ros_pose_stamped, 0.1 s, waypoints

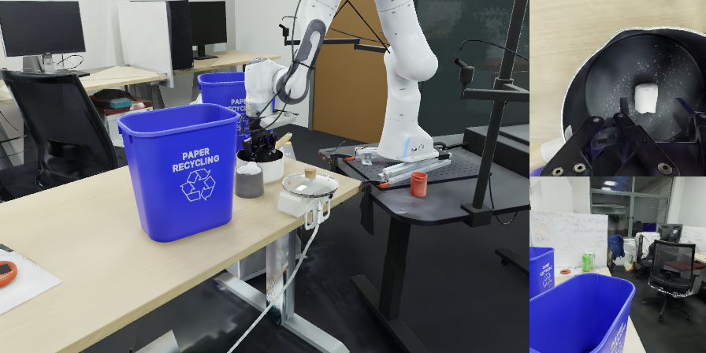R 517 -40 54, -2 2 -100, 90 44 -1, 52. Camera 894 1288 593, -26 -88 -40, -96 29 -1
pose: {position: {x: 0.5169, y: -0.0402, z: 0.0538}, orientation: {x: -0.528, y: -0.849, z: -0.004, w: 0.013}}
gripper: {position: 0.0518}

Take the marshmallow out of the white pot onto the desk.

pose: {position: {x: 0.5207, y: -0.0421, z: 0.0241}, orientation: {x: -0.523, y: -0.852, z: 0.000, w: 0.000}}
